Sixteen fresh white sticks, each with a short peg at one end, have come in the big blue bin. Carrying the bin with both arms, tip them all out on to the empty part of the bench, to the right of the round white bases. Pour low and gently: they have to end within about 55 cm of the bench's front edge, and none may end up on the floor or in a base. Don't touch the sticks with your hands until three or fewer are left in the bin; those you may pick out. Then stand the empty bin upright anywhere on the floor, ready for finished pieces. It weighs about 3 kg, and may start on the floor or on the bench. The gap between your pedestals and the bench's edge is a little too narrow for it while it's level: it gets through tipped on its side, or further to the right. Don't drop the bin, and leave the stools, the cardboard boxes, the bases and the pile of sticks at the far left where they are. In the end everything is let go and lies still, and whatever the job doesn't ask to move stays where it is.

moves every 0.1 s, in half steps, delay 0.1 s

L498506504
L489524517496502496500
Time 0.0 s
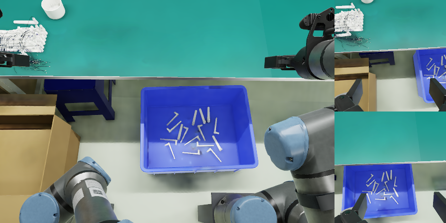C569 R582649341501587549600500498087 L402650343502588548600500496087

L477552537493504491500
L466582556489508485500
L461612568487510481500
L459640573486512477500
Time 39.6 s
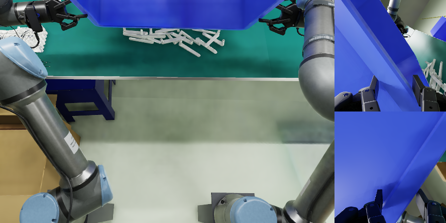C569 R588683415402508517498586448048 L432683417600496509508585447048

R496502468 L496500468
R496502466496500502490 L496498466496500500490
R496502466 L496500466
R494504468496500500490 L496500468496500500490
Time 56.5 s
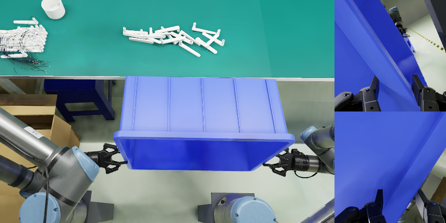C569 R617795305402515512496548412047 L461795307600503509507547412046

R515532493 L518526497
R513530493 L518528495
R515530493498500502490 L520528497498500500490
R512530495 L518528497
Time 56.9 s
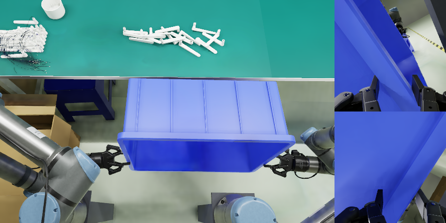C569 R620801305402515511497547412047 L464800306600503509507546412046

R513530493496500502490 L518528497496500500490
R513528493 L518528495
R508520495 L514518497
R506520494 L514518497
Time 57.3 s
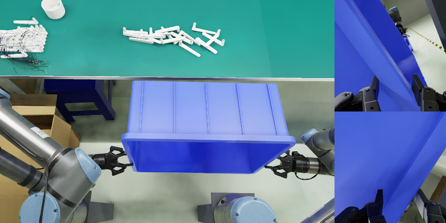C569 R623805304402515511497546411047 L467804306600503509507545411046

R508524495496500500490 L514522497496498500490
R513530493 L518528495
R511530493494500502490 L516528495494500500490
R511530493 L516528495
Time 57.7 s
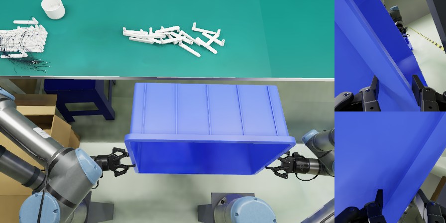C569 R625810304402515511497545411047 L469809305600504509507544410046

R511532491494500502490 L518528495496500498490
R513530493 L518528495496500498490
R513530493494500502490 L518528495
R507520492 L512518497
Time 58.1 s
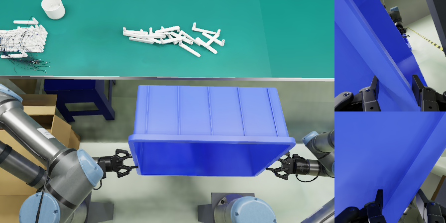C569 R628815303402516511497543410047 L472814305600503509507542409046

R507522492494500502490 L512518497496498500490
R507522492494500502490 L512520497494498500490
R511530491492500501490 L518528495492498501490
R511530491492500501490 L518528495492500499490
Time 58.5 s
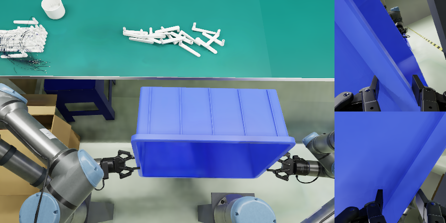C569 R630819302402516510497540408047 L474819304600504509507539408047

R513530491492500501490 L518528495492500499490
R511530491492500501490 L517528493492500499490
R511530491492500501490 L519528493492500499490
R511530493492500501490 L518528495492500499490
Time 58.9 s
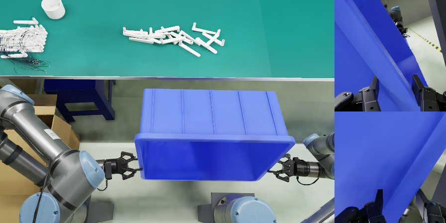C569 R633825301402516510496535406047 L477824303600504509507534406047

R506520494494500502490 L514518497
R508518495490500501490 L514516497488500499490
R513520493484500503490 L518518497484500499490
R519528493478500502490 L524526496478500500490
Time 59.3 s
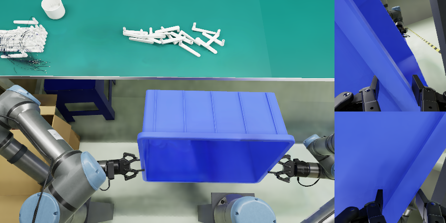C569 R635828301402517509496531405047 L479827303600504508507530405046

R518526495478500502490 L524524496478500500490
R510518497484500501490 L516518497484498501490
R510514503476500502490 L518514505476500500490
R513512511466500502490 L521510513468500500490
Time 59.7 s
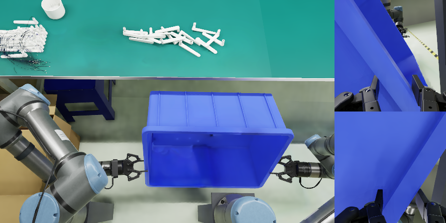C569 R639832301402517507496518402047 L483831303599506508507516402046

R511510509470500502490 L517508513470500500490
R507506513470498502490 L513506515470500500490
R507506515464498504490 L513506519466500502490
R510508523452500503490 L516506525456500501490
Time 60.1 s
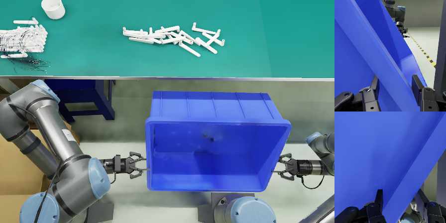C569 R641833303402518504496500400047 L485832305600507507507498400046

R506510522454500503490 L514508525456500501490
R502512522454500503490 L510514527456500501490
R502516522454500503490 L508516527456500501490
R499520520454500503490 L506520522456500501490
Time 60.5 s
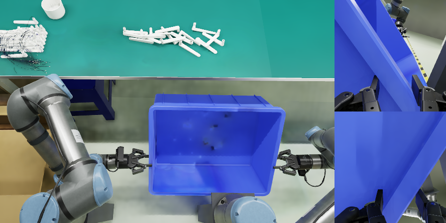C569 R644835309402517498496467406047 L488835311599510504507466406046

R499522520456500501490 L504520524458500501490
R497518514470500502490 L503516516470500500490
R497518512472500502490 L503516514474500500490
R497522514470500502490 L503520516472500500490
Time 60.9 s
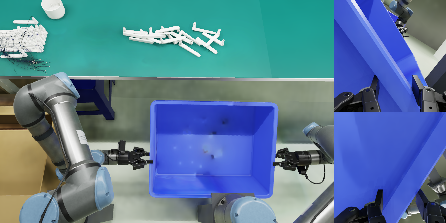C569 R644839312401516495496448415047 L488838314599511501507447416046

R497522514470500502490 L503520516470500500490
R495522508472500502490 L501522510472498500490
R496524506472500502490 L502524506474498500490
R496526506470500502490 L502528506472498500490
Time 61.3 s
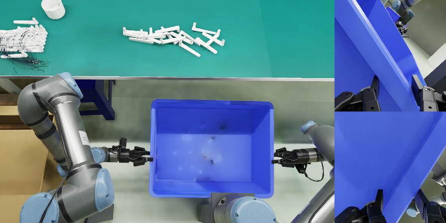C569 R645843315401515492496433426046 L489842317599511500508432427045

R496518502480498501490 L502518506482500501490
R496516500484498501490 L502516504484500501490
R496518498486498501490 L502516502486500501490
R494520500482500503490 L500520502484500499490
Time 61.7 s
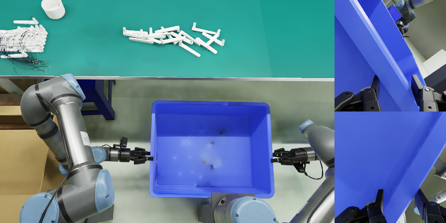C569 R645846316401514490496425435046 L489845318599512498508424436045

R494518500484500501490 L500518502484498499490
R496516500484500501490 L500516502486500499490
R496514500488500501490 L502514500488500501490
R496514498488500501490 L502512500490500501490
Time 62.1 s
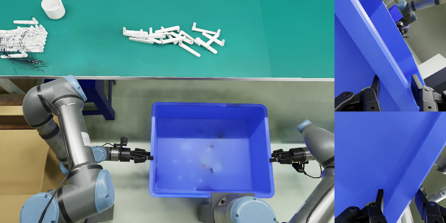C569 R645849316401513490496420441045 L489848319599511498508419442044

R496512498490500501490 L502512498492498501490
R496512498490500501490 L502512500492498499490
R496510498492500501490 L500512500494500500490
R494510498492500501490 L500510502492500499490
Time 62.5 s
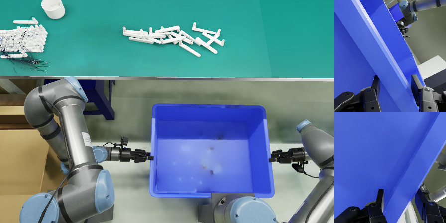C569 R645851316401512489495416446044 L489850319599511498508416447044

R494510498494500502490 L500508498494500500490
R496508498494500502490 L502508498494500500490
R496508498 L502506498
R496508496494500502490 L502506498494500500490
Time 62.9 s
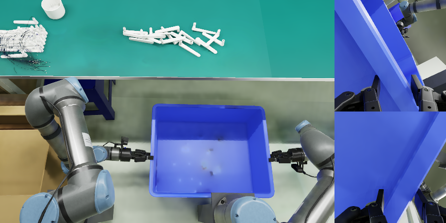C569 R645852316401512489495414448044 L489851319599511497508414449043

R496508496494500502490 L500506498
R496506498494498502490 L500508498494498500490
R496506498494498502490 L500508498
R496506498 L500506498496498500490
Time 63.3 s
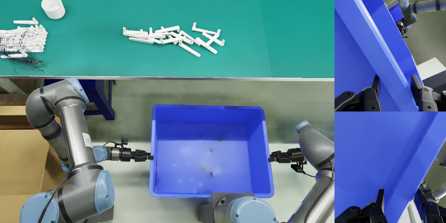C569 R645853317401512488496413451043 L489852319599511497508413452043

R494506496494500500490 L500506502496500500490
R494506496 L500506502
R496506496494500502490 L502506500496500500490
R498504498 L502506496494500500490
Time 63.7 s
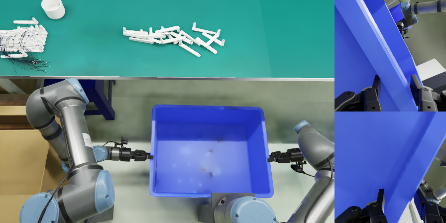C569 R645854317401512488495412452043 L488853319599511497508412453042

R496506496494500502490 L502506498
R494504496 L500504498
R496502496
R496500496
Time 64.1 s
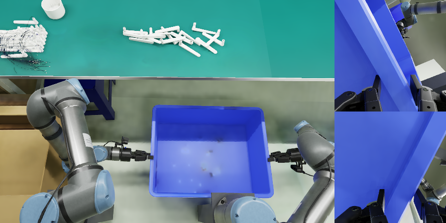C569 R645855317401511488495411454042 L488854319599511496508411455041

R496500496
R496500496
R496500496
R496500496
R496500498
R496500498
R498512498500500502490 L502512496
R498524498502498502490 L500524498502500500490
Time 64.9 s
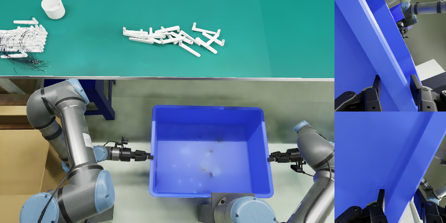C569 R645855317401511488495411454042 L488854319599511496508411455041

R498536496504498500490 L500534498504500500490
R498526496 L500526498
R498514496 L500514498
R498506498 L500504498
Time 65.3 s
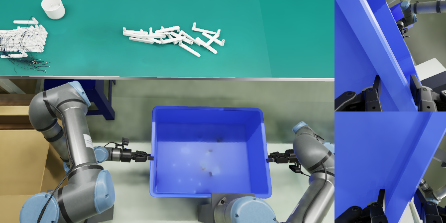C569 R645860317401511488496412453041 L488859319599511496508412454041

R498504498500500502540 L500502500500500500540
R498504498500500502540 L500502500500500500540
R498504496500500500540 L500502500500500500540
R498502496498500500536 L500502498500498500535
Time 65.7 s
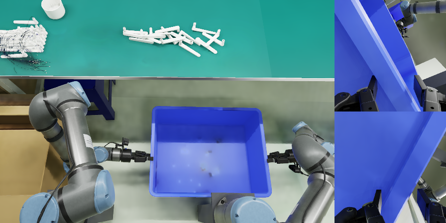C569 R645860317401511488496412452062 L488859319599511496508412454064

R498502496500500500524 L500500500500498500523
R500500500500500500512 L500500498500500500510
R496502496
hold
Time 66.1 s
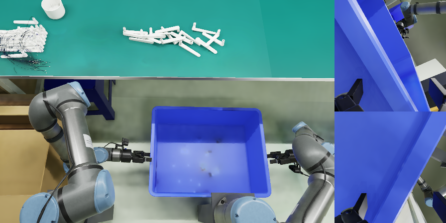C569 R644860316401511488496412453086 L488859319599511496508412454087

hold
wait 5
R510502501501500492500 L490502501501500508500
R520504501499500484500 L480504501501500516500
R530500500499500480500 L472500500501500520500
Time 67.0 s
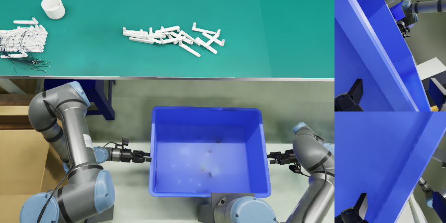C569 R646861316402515488492412452086 L487859319599516496512413453087

R530498500499500482500 L472498500499500518500
R528472498501500488500 L472472500499500512500
R526450500499500492500 L474450498499498508500
R522412500 L478412499
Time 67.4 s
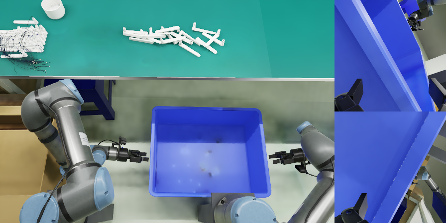C569 R651856316404524488484413453086 L482855319597524497520414453087

R518394501 L484394499
R508424501 L492424501
R504468500 L498468500
hold
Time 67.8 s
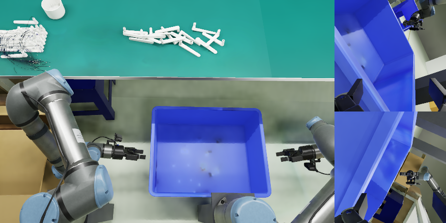C569 R654843316404525488484413453086 L480842319597525497521414453087

hold
hold
hold
hold
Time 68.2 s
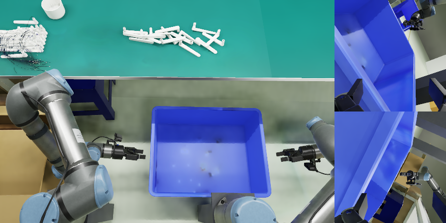C569 R654843316404525488484413453086 L480842319597525497521414453087

hold
hold
hold
hold
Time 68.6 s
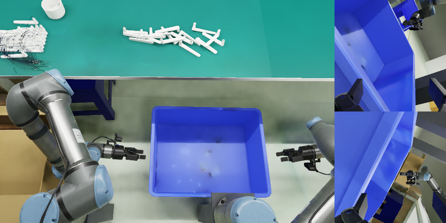C569 R654843316404525488484413453086 L480842319597525497521414453087

hold
hold
hold
hold
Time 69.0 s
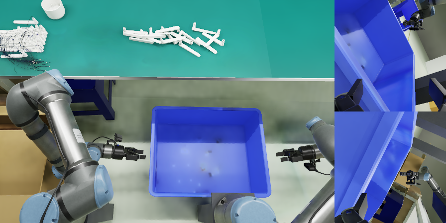C569 R654843316404525488484413453086 L480842319597525497521414453087

done
